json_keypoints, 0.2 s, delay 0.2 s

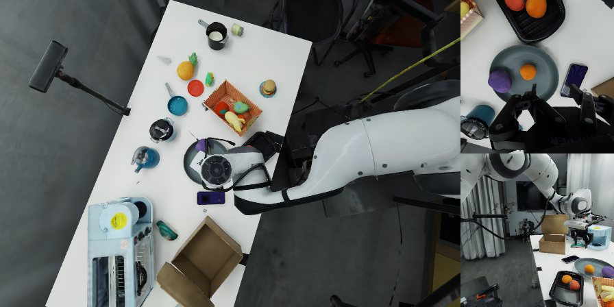R 729 -46 176, 9 3 -100, -5 100 3, 69. Camera 668 -52 886, -2 -10 -99, -98 18 0
{"arm": {"points": [717.9, -50.3, 295.8, 730.6, -90.8, 175.1, 726.5, -1.9, 177.7]}}

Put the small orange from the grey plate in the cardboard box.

{"arm": {"points": [745.2, -101.2, 255.6, 745.0, -143.7, 135.0, 752.8, -55.8, 136.3]}}
